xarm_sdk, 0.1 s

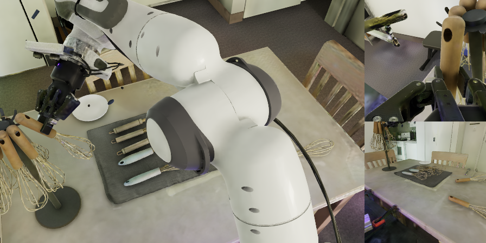R 522 331 372, -65 65 -39, 76 57 -31, 23. Camera -28 204 958, 59 -24 -77, -37 -93 0
arm.set_servo_cartesian([521.7, 330.9, 372.3, -141.6, -59.8, 92.7])
arm.set_gripper_position(223)

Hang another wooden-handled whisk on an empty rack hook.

arm.set_servo_cartesian([526.1, 340.4, 365.4, -142.2, -61.5, 91.9])
arm.set_gripper_position(0)
